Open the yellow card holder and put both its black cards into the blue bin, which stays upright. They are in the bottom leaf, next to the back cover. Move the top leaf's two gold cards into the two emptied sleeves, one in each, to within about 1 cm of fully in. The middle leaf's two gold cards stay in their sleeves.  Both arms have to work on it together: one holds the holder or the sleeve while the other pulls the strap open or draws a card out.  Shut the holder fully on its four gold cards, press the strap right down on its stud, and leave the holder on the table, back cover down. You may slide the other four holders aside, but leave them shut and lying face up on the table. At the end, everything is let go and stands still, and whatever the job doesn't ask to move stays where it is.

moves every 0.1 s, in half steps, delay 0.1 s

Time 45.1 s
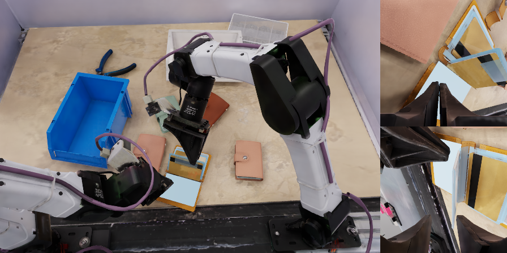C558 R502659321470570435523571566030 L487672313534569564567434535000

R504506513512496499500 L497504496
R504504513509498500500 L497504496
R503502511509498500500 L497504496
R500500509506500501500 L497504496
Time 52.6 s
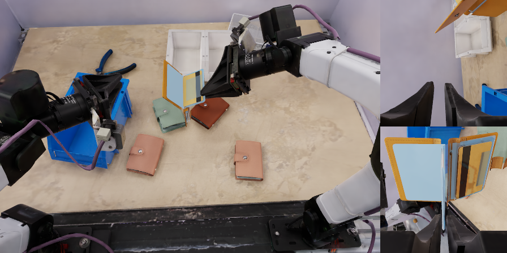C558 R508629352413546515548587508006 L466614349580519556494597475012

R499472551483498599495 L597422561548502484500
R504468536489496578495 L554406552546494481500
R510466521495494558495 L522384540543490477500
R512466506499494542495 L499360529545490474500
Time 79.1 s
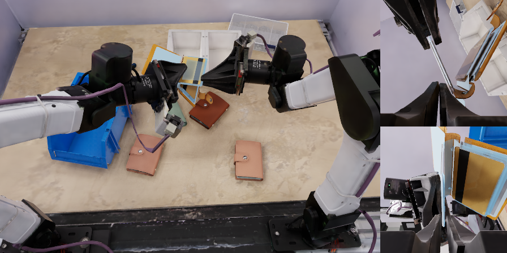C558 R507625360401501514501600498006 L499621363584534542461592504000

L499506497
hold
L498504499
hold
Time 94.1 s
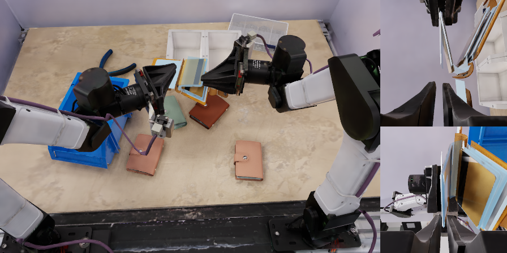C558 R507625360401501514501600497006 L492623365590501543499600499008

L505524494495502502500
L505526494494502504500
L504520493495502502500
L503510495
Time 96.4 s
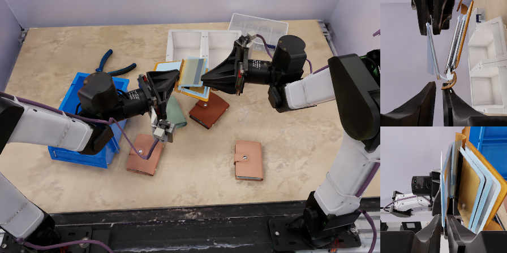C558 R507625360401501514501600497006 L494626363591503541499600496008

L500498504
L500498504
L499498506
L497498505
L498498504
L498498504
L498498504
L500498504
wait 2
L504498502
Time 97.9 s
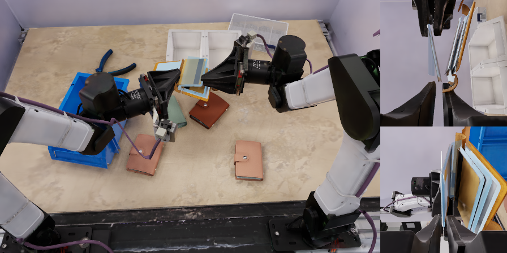C558 R507625360401501514501600498006 L495626363591503542499600496008

L510502498
L510504498
L511506497
L509506496
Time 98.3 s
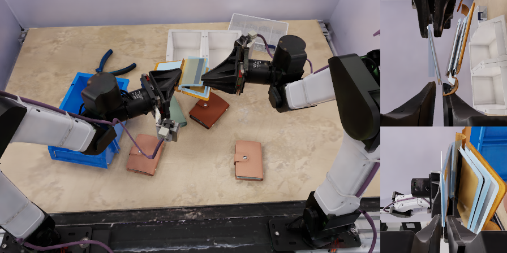C558 R508625360401501515501600498006 L496626364590502544499600497008

L507506495
L507506495
L507506495
L507506495
L507506495
L507506495
L507506495
L505506494
L505506494
L505506494
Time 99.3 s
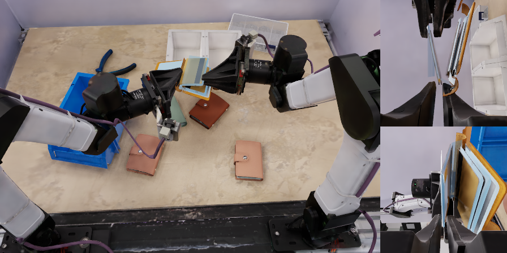C558 R508625360401501515501600498006 L496626364590502544499600497008

L505506494
L505504494
L505504496
L497504496
L488504496
L485500499498504504500
L480498499
L480494499499502506500
L479488501501500507500
L481484502503498508493
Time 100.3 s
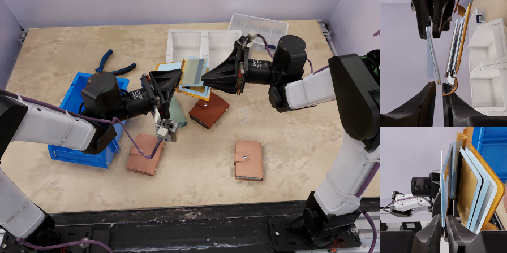C558 R508625360401501514501600498006 L496626363591503541498600496008

L484482505504496506493
L489478508505496503500
L494476508505494503500
L498476508506494501500
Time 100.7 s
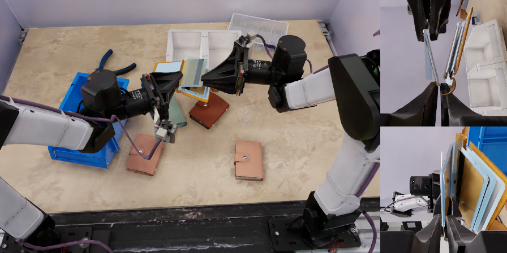C558 R508625360401501514501600497006 L496627363591507540495600495003

L504476506506494501500
L502480505505494498499
L503482504505496498499
L501484503
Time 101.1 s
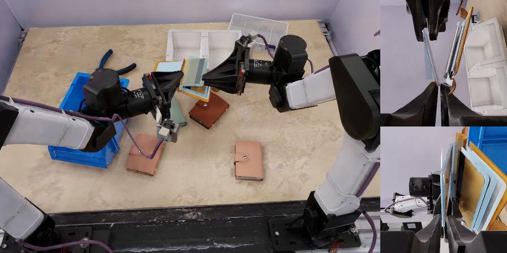C558 R508625360401501515501600497006 L496626363591508541494600495002

L501488503
L501486503
L501486503
L502486501
L502486501
L501486503
L502486501
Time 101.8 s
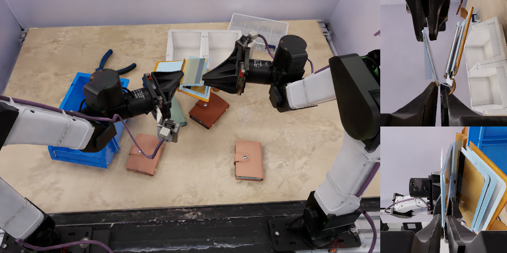C558 R508625360401501515501600497006 L497626363591508542494600495002

L502486501
L502486501
L502490501504500497508
L500492500
L500494500
L500496500
L500498500
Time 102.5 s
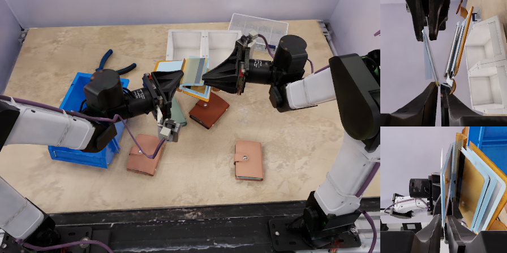C558 R508625360401501515501600497006 L496626364590508542494600495003

L498500499
R498500495
R498500495
R498500495 L499498497
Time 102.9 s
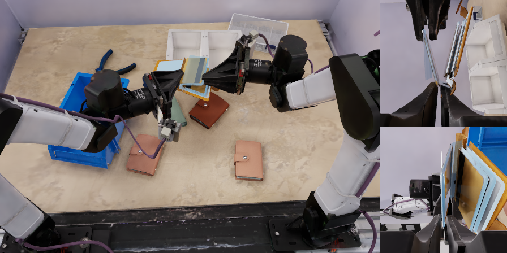C558 R508625361401501516501600498006 L497627364590507543494600496003

R498500495 L500498496
R498500495 L500498496
R498500495 L500498496
R498500495 L500498496
R498500495 L500498496
R498500495 L497500496
R498500495 L495500497
R498500495 L490502497
R500500496 L488502496
R498500495 L486502497
L485504499
L482504500
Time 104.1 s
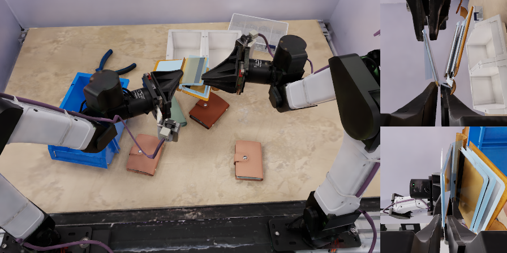C558 R508625361401501516501600498006 L496626364590506543495600497003

L482504500
L482504500
L484504501
L483504503
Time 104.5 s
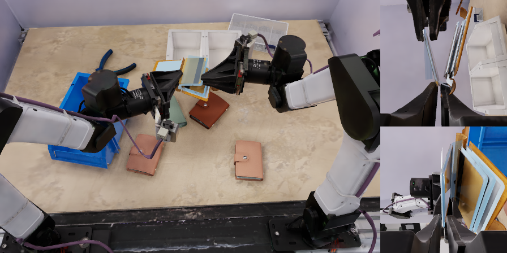C558 R507625360401501516501600498006 L496626364591506541495600497003

L485504503
L485504503
L487504503
R504500502 L487504503
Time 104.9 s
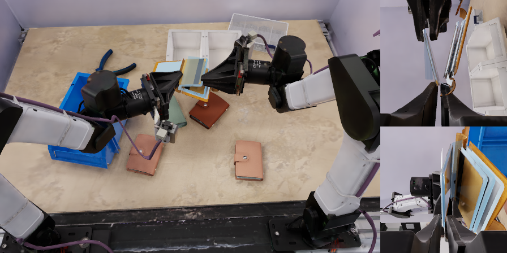C558 R507625360401501515501600498006 L496627363591506540495600497003

R503500504 L488504505
R504500505 L490502506
R504500506 L489502508499494502500
R504500506 L491502509499494502500
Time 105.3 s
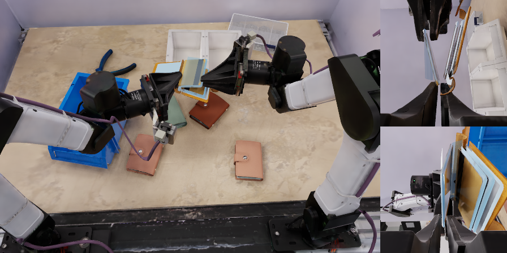C558 R507625359401501514501600498006 L496627362592505539495600497003

R504500506 L491502509499494502500
R502500505 L492502507499494502500
R502500505 L492502507
R501500503 L492502507
R503500504 L494502508
R502500505 L494504508
R502500505 L494504508
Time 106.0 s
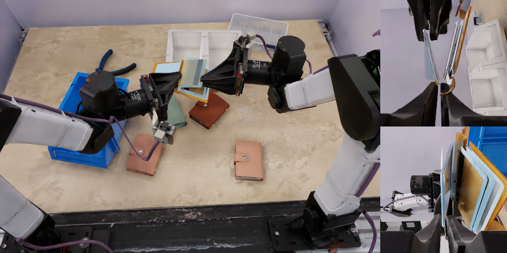C558 R507625359401501514501600498006 L495627362592506539495600497003

R503500504 L495502506
R503500504 L495502506
L495502506
L495502504
hold
R496500498 L515496488501508498500
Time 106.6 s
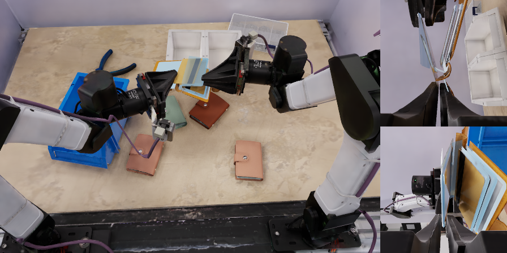C558 R508625360401501515501600498006 L492628365589507545494600496001

R495500497 L520494483501510498500
R495500497 L519492485504510497500
R496500498 L515492488504508497500
L517490489503510490500
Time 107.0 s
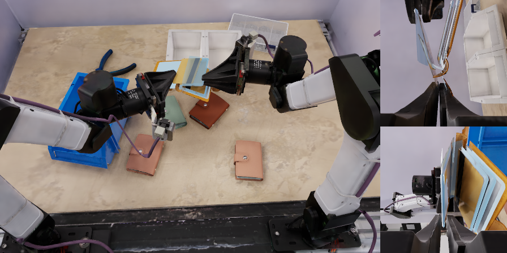C558 R508625360401501515501600498006 L492628365589507545494600496000

L517486489502512483500
L515486492501514476500
L512486495500512473500
L507484495502510479500
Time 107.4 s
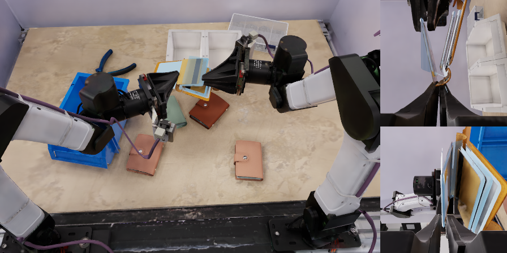C558 R508625360401501515501600498006 L494627364591502541499600496000

L503486495501506485500
L499488497503504490500
L498490499502502492500
L497494501
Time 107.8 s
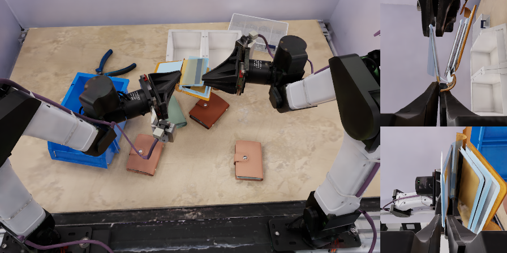C558 R508625360401501515501600498006 L495626363592496539505600496000

hold
hold
hold
hold
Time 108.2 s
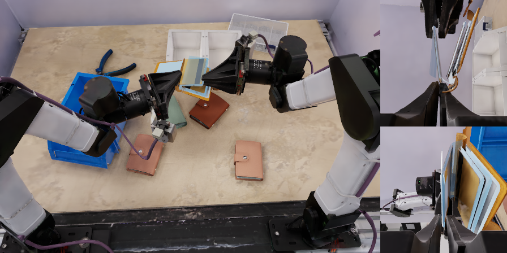C558 R508625360401501515501600498006 L495626363592494538508600496000

hold
hold
hold
hold
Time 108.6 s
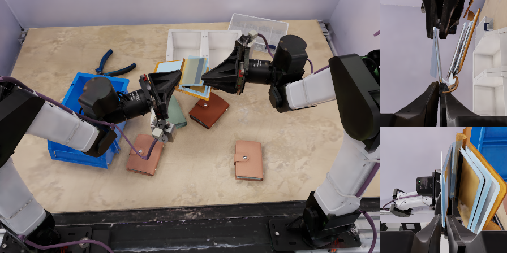C558 R508625360401501515501600498006 L495625363592494538508600496000

L498500504500498509500
L496496503501494516500
L496494503502492523500
L496482503504490527500
L498482504503492520500
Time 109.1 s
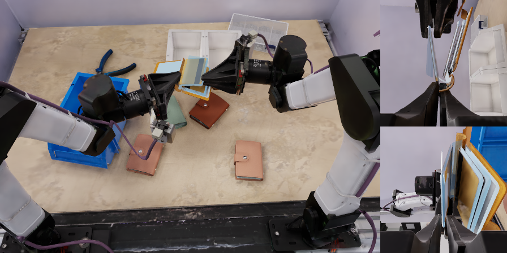C558 R508625360401501515501600498006 L495626363592499538502600495000

L500490509503494515500
L504494509502496510500
L505490507504496506500
L505482507505496503500
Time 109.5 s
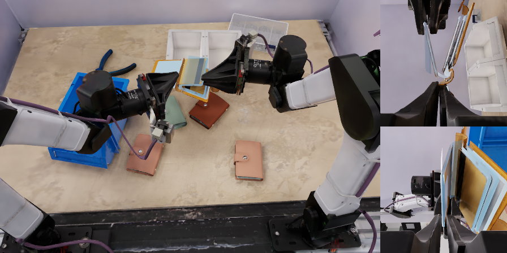C558 R508625360401501515501600498006 L494627363591506540496600494000

L508476506508498502500
L507474504506498501500
L506478501507500499500
L503484499
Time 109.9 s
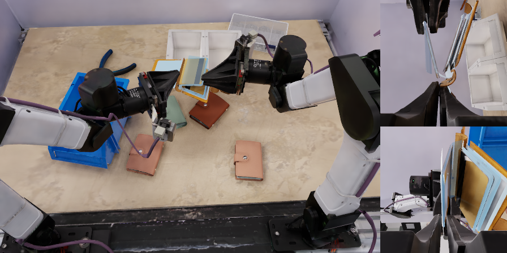C558 R508625360401501515501600498006 L494625364591507542494600496000

L500494500
hold
hold
L505498498
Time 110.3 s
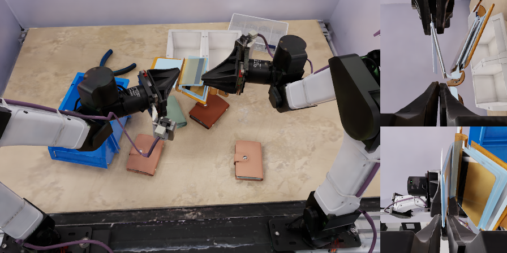C558 R508625360401501515501600498006 L494624364591506542494600497000

L512498499
L515498497
L517498497
L511504501
L505506503
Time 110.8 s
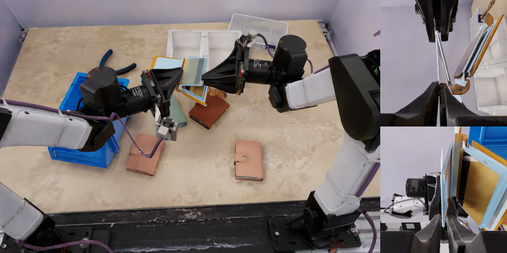C558 R508625360401501515501600498006 L497623363591505541495600498000

L503512504
L503516504
L504518502
L504522502
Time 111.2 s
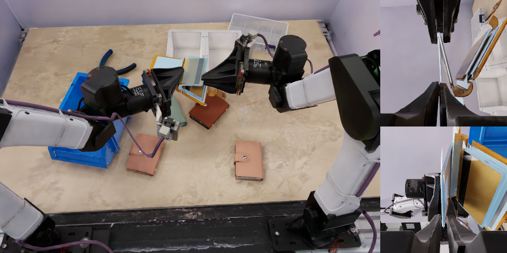C558 R508625360401501515501600498006 L497623363591505542495600499000

L504522502
L502520501
L502516501
L502514501
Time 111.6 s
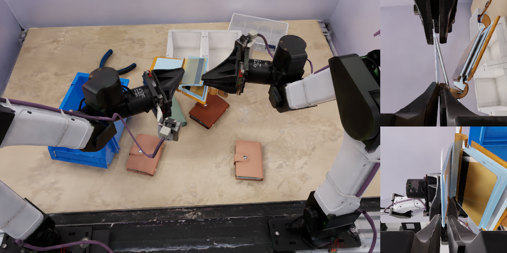C558 R508625360401501515501600498006 L497623363591506542495600498000

L502514501
L502514501
L500514500
L501510498
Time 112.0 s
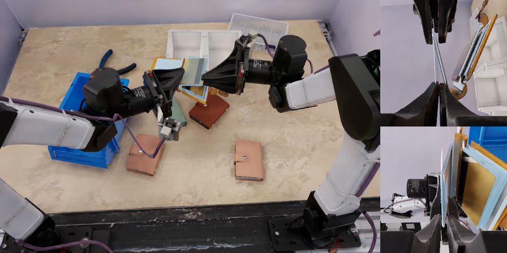C558 R508625360401501515501600498006 L497624363591505542495600498000

L499508497
L499508497
L499508497
L499508497
L499508497
L499508497
L499508497
L499508497
L499508497
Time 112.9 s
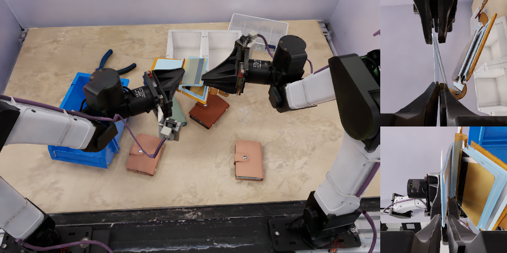C558 R508625360401501515501600498006 L497624364591505542495600499000

L498508499
L500506500
L500506500
L500506500
L500506500
L500506500
L500506500
L500506500
L497506501
L496506500
L493508501
L490508502
L488508501
L488508501
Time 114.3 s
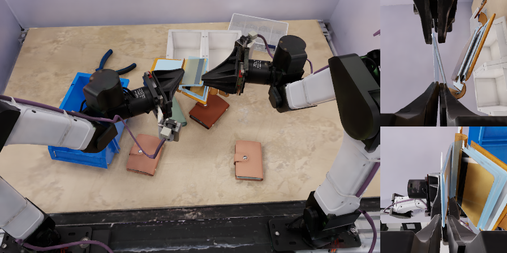C558 R508625360401501515501600497006 L497624363591505542496600499000

L486510502
L486508502
L489508499
L492504498
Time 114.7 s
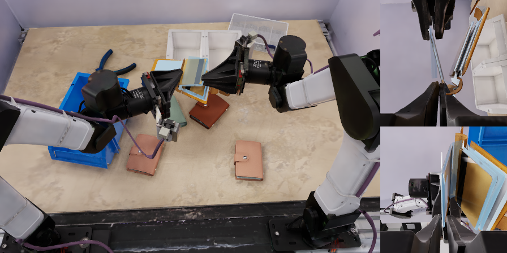C558 R508625360401501515501600497006 L496625364590505543495600498000

L496502498
L496490503
L496488503
L496488503
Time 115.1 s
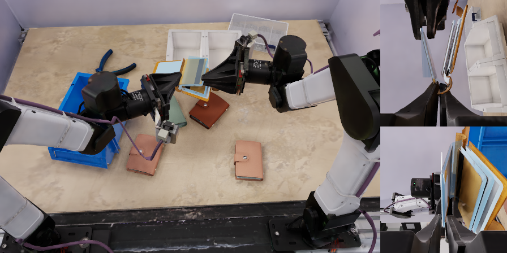C558 R508625360401501515501600498006 L495627363591507542494600496000

L496488503
L498488504
L498490504
L498488504
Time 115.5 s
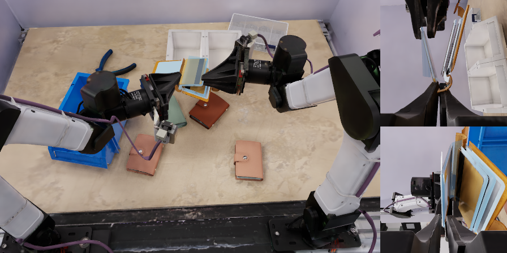C558 R508625360401501515501600498006 L495627363591507541494600496000

L498490504
L498490504
L501490503
L501490503
L501490503
L502490501
L502490501
L501490503
L501490503
L502490501
L502490501
L502492501
L500492500
L501494498
L501494498
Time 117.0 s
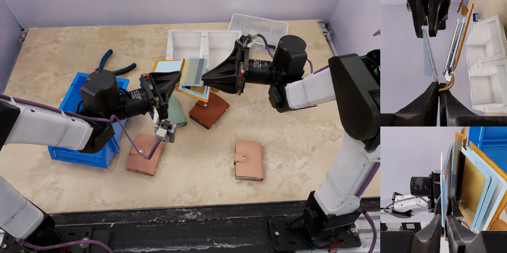C558 R508625360401501515501600498006 L495627363591506541495600496000

hold
hold
hold
hold
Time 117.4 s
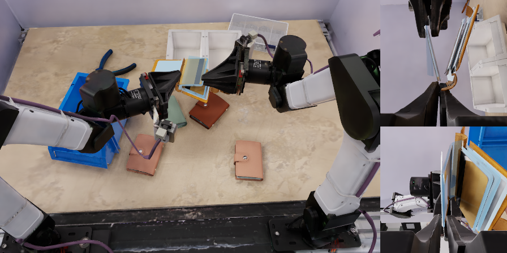C558 R508625360401501515501600498006 L495626363591506541495600497000

L500500500500500500514
L500502500500500500507
L500502500500500500506
L500506500
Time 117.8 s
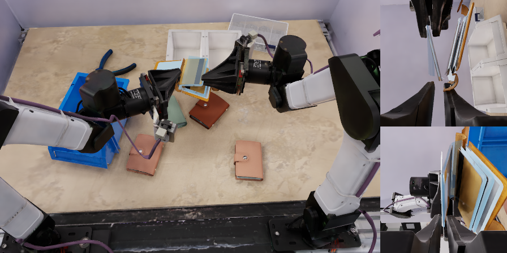C558 R508625360401501515501600498006 L495626363591506541495600497009

L500506500
L500506500
L500506500
L500506500
L500508500
L500508500
L500508500
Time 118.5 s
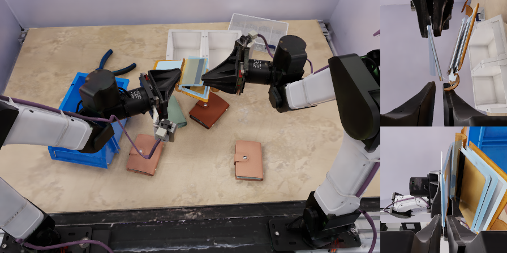C558 R508625360401501515501600498006 L495625363591505541495600498009

L500508500
L500508500
L500508500
L500508500
L500508500
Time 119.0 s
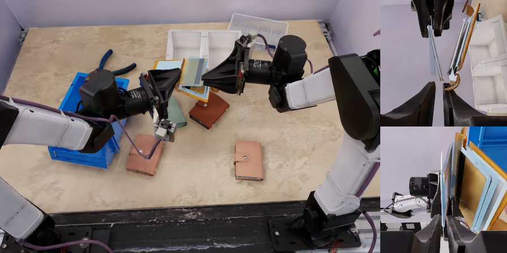C558 R508625360401501515501600498006 L495625363591505541495600498009

L500506500
L500504500
hold
hold
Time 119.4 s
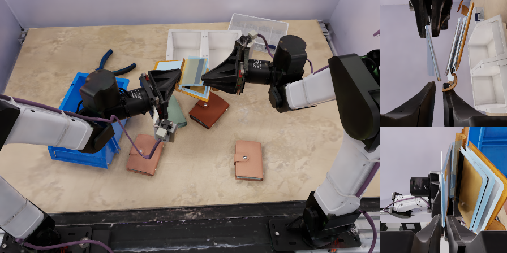C558 R508625360401501515501600498006 L495626363591505541495600498009

L503502499
L505502498
L508502497
L509502500
L507502499
L507502499
L507504499
L507504499
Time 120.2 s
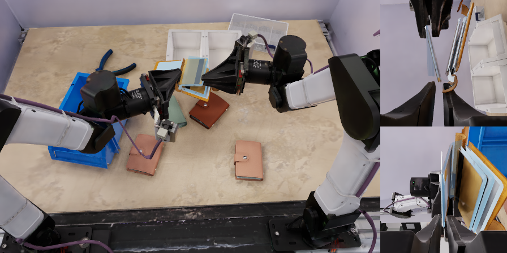C558 R508625360401501515501600498006 L495626363591505542495600498009

L507502499
L505502498
L504502497
L503504499
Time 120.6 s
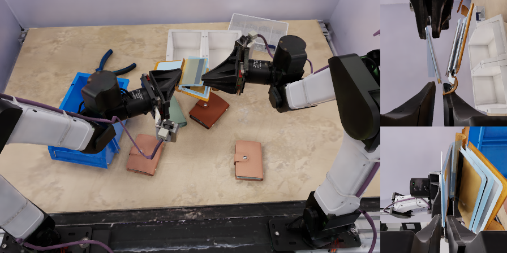C558 R508625360401501515501600498006 L496626364590505542495600498009

L503504499
L503504499
hold
hold
hold
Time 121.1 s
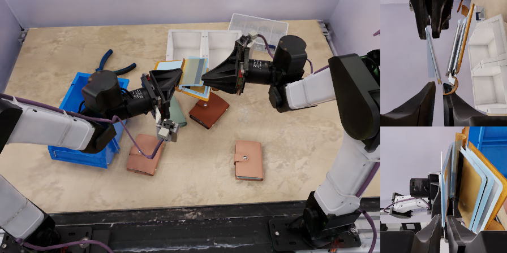C558 R508625360401501515501600498006 L496626364590505542495600498009

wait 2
L501502498
L504502497
L505502498
L506502496
L506502496
L505502496
L505502496
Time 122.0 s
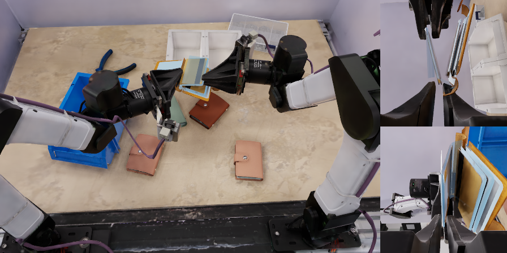C558 R508625360401501515501600498006 L496626364590506543495600498009

L505502496
L505502496
L505502496497502501495
L505502496500502500495
L504498497500502500495
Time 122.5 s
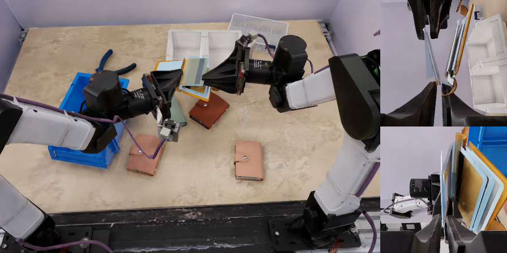C558 R508625360401501515501600498006 L496626364590506543494600497004

L504496497
L504496497
L504496497
L504496497501502498508
L504496497
L504496497
L504496497
L504496497
L504496497
L504496497
L502496496
L501496498
L498496499
L496496498
L494496499
L492498498
L489498499
L488498501
L487498500
L484498501
L482498500
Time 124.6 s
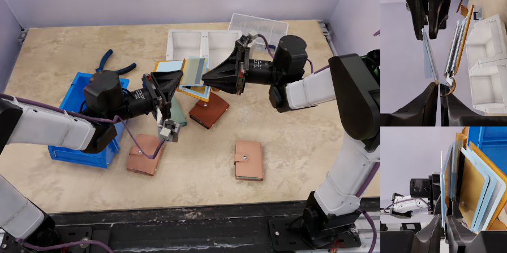C558 R508625360401501515501600498006 L496627364590507543494600497002

L481500502
L479500501
L481500502
L481500502
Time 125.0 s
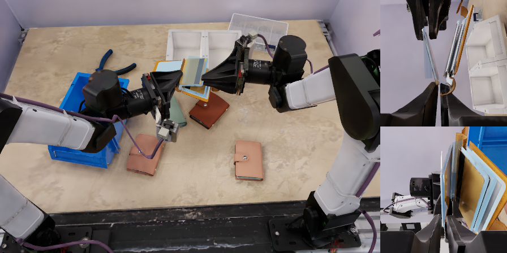C558 R508625360401501515501600498006 L496627364591506542494600497002

L481500502
L481500502
L480500503
L484500501
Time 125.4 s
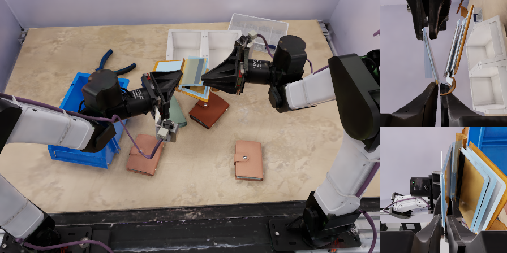C558 R508625360401501515501600498006 L496627364591506541495600497002

L486500502
R504500502 L487500503
R505500503 L489500503
R504500505 L491500504
